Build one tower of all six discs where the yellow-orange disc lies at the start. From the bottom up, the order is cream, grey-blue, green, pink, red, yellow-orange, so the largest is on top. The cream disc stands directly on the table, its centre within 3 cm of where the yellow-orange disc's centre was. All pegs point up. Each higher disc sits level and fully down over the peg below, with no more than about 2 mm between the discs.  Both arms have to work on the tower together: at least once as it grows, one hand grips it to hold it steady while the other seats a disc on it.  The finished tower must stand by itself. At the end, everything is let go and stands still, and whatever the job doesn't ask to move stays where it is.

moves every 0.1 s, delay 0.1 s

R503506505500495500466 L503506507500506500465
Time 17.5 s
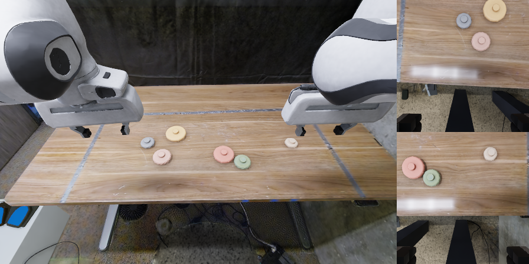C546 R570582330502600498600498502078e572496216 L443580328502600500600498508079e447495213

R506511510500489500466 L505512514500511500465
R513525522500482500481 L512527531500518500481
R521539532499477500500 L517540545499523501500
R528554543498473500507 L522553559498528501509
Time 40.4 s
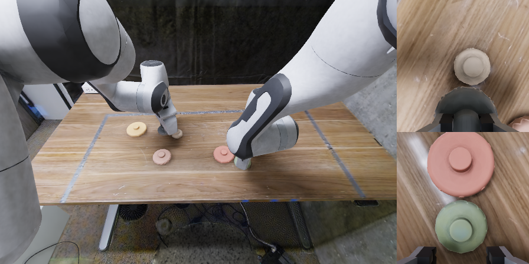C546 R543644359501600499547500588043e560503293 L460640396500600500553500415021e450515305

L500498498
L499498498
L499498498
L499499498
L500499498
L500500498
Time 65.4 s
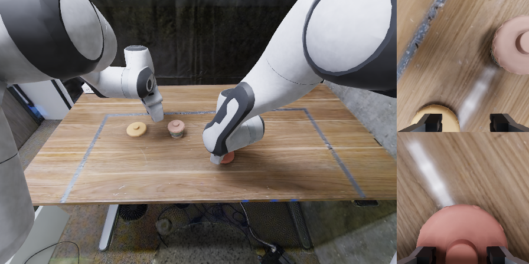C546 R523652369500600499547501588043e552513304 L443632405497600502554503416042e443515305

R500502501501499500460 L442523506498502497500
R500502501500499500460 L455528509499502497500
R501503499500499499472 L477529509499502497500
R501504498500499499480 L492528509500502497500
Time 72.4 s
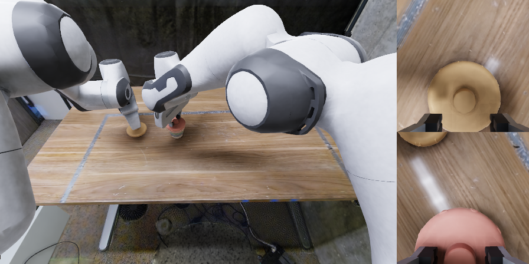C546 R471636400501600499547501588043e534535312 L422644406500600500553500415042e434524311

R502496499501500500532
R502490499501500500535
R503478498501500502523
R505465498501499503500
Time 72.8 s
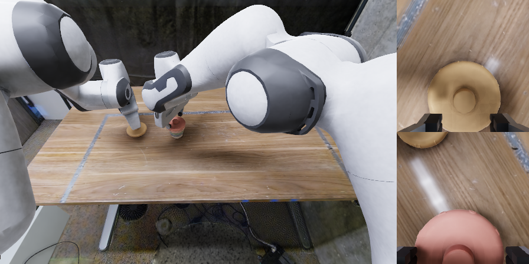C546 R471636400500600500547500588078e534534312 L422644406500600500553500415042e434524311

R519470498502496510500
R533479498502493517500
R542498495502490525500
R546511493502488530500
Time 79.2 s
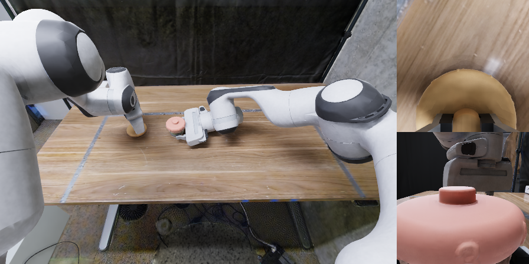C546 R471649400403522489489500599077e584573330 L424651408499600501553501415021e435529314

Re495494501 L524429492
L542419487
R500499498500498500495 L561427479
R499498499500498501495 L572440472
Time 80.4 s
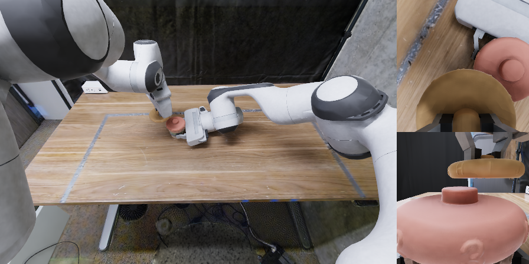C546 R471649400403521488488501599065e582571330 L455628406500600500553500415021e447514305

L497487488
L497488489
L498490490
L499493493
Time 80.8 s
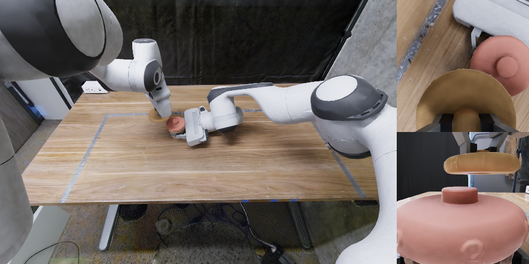C546 R471649400403521488488501599065e581570330 L455626404499600500553501415021e447513303

L500498496
hold
L501503502
L501503503
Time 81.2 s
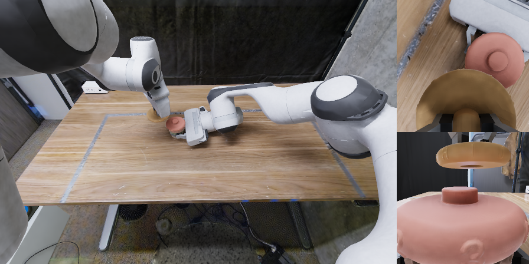C546 R471649400403521488488501599065e581570330 L455624402499600500553501415021e446511301

L501502504
L500502504
L500502504
L500502504
L500502504
L500502504
L507502503
L514502502
L529502499
L540502496
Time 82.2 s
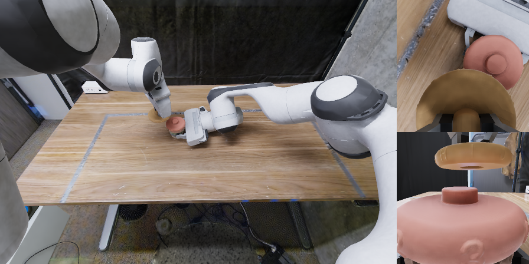C546 R471649400403521488488501599065e581571330 L456624402500600500553500415021e447511301

L545504495
L545505494
L532509496
L518513497
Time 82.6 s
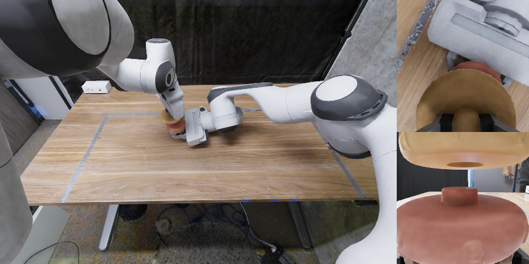C546 R471649400403521488488501599065e581571330 L469625400500600500552500414021e450511302

L506511499
L500507500
L499503501
hold
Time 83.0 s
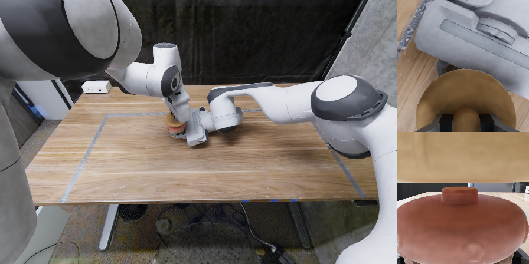C546 R471649400403521488488501599065e581571330 L473628400500600500552500414021e451513303

L499499501
hold
hold
hold
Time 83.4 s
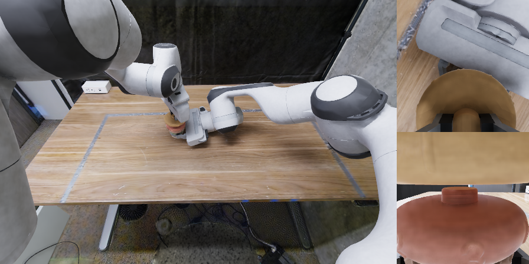C546 R471649400403521488488501599065e581571330 L472628400500600500553500415021e451513303

L500504500
L501508500
L501511500
L501514500
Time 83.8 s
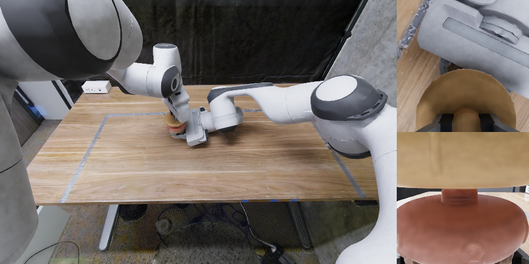C546 R471649400403521488488501599065e581571330 L472629400500600501553501415021e452513303

L500511500
L500508500
L500504500
hold
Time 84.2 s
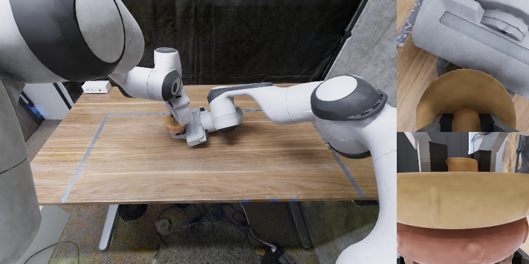C546 R471649400403521488488501599065e581571330 L472632400499600500553501415021e452514304

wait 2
L501501500500500500523
L501500500500500500523
L500501500500500500518
hold
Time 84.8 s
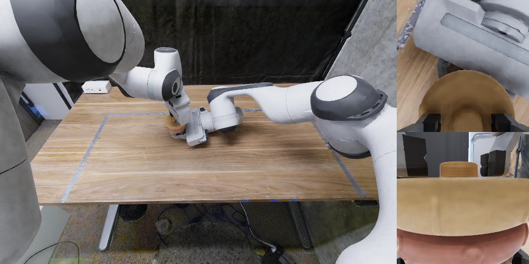C546 R471649400403521488488501599065e581571330 L472632400500600501553501415045e452514304

L499494499
L500486499
R500499500500500500514 L495469496
R500499500500500500513 L490453492
R500499499500500500510 L478451482
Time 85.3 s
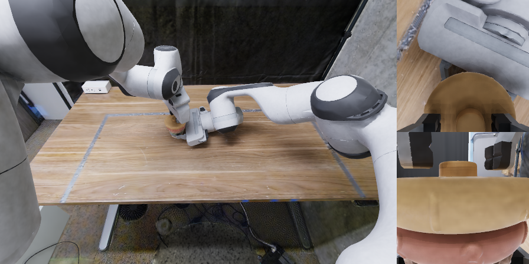C546 R471649400403522489489501599073e581571330 L472629401499600502553502415045e452513303

R499497499 L468455474
R503496500 L467468470497501499500
R507496500e502493500 L470480469497502498500
R515496501e506491499 L482489473497502498500
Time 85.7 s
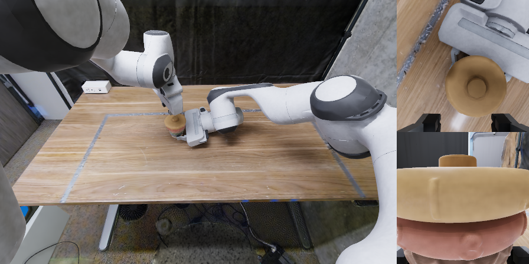C546 R471650400403522489489501599078e581570330 L465618400498600503554504416045e450507297

R523495502 L492493478497502498500
R533492502 L498495483497502498500
R540489501 L500495486498502497500
R545485500 L500495487498502497500
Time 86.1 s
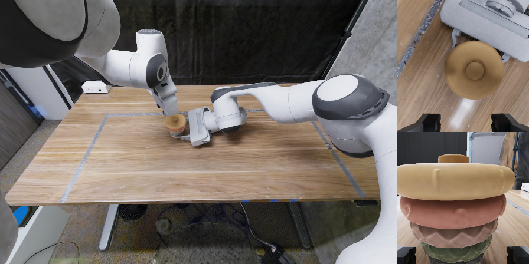C546 R477651402403523490490500600078e583569330 L461617397498600502554503416045e449505294

R547483498499498502500 L500494487498502497500
R539483496499497502500 L500494489
R530484494500497501500 L499495492
R517488492500497501500 L499497495
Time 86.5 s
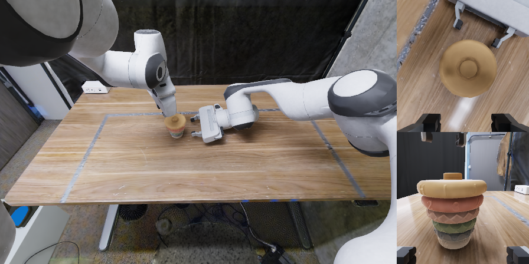C546 R489648404403522491491500600078e590566329 L462616394500600501553501415045e448504293

R508491490500497500500 L500499498
R503493490499496500500
R502494491499497500500 L501502501
R503495492499497500500 L501502502
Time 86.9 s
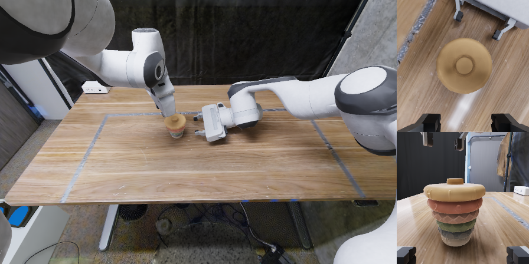C546 R491646404403522491491500600078e592564328 L461615393500600500552500415045e448503292

R503495493 L500502502
R504495494 L500502502
R504496496 L500502502
R503498498 L500502502
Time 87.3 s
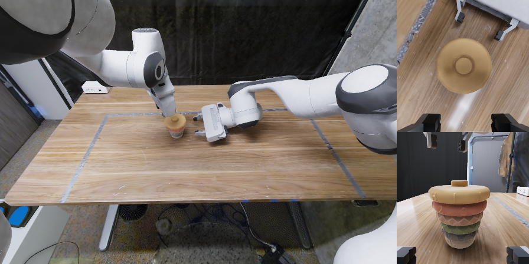C546 R491646402403521489489500599078e592563328 L461615393500600500552500415045e448503292

L500501502
L500501502
L500501502
L500501502
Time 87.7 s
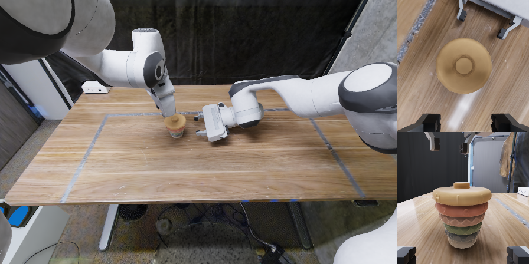C546 R492645402403521488488500599078e593562328 L461615393500600500552500415045e448503292

L500501502
L500501502
L500501502
L500500503
L500500503
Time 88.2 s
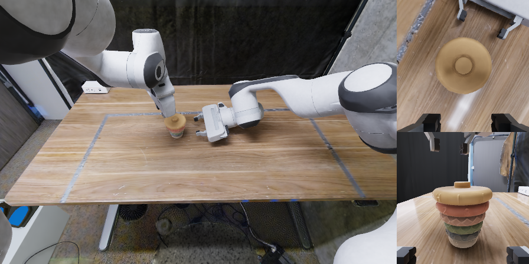C546 R492645402403522488488501599078e593562328 L461616393500600500552500415045e448503292

L500500502
R499500502
R499500502
R499500502
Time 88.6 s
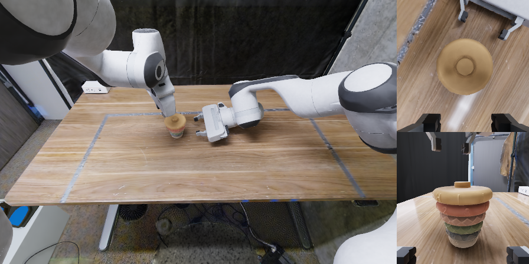C546 R492645402403522488488501599078e593562328 L461616393500600500552500415045e448504292

R499500502
R499500502
hold
hold
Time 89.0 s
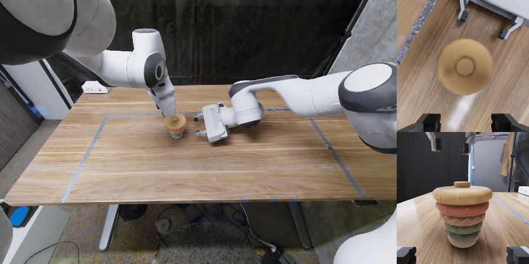C546 R492645402403522488488501599078e593562328 L461616394500600500552500415045e448504292

hold
hold
hold
hold
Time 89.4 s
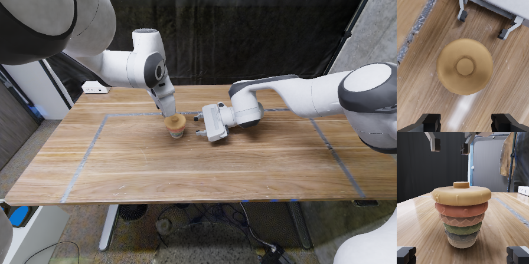C546 R492645402403522488488501599078e593562328 L461616394500600500552500415045e448504292

hold
hold
hold
hold
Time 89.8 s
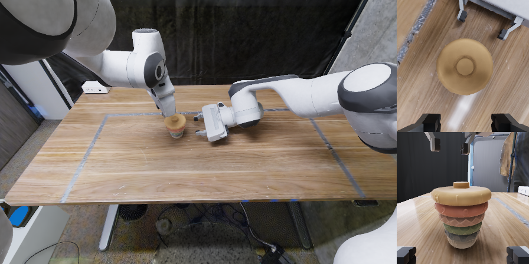C546 R492645402403522488488501599078e592562328 L461616394500600500552500415045e448504292

done
